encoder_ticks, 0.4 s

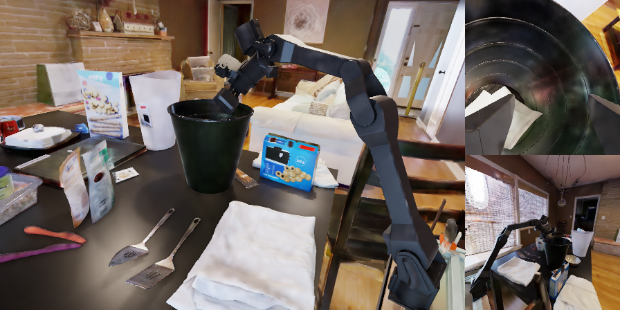R joints -11 120 129 -46 3 -33, 563 -119 315, 77 -20 -61, 13 -88 45, 56. Camera 79 498 476, 54 -74 -41, -80 -60 4
1921,3416,3514,1521,2077,1677,56

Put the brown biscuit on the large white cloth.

1877,3271,3293,1645,2103,1721,56
